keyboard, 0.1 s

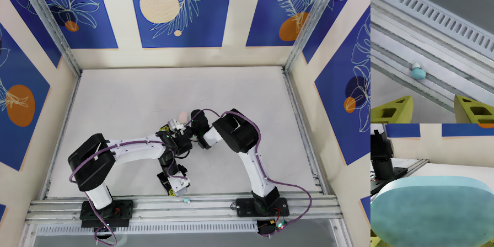R -112 876 438, -94 3 -35, -35 2 94, 58. L -37 890 233, 25 80 -55, -86 -7 -50, 35. Camera 961, -1 86 52, 100 1 0

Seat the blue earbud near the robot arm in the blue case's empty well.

R> x40 L> d1 f3 s1
